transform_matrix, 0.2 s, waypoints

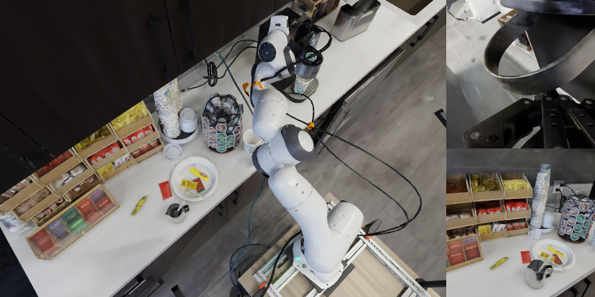R 744 -522 412, 39 -84 -38, 32 51 -80, 0. Camera 100 388 1344, 34 -28 -90, -63 -77 0
matrix: -0.863 0.320 0.390 0.744 -0.191 0.508 -0.840 -0.522 -0.467 -0.800 -0.377 0.412; gripper: 0.000

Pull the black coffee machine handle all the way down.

matrix: -0.832 0.394 0.390 0.697 -0.089 0.599 -0.796 -0.524 -0.547 -0.697 -0.464 0.415
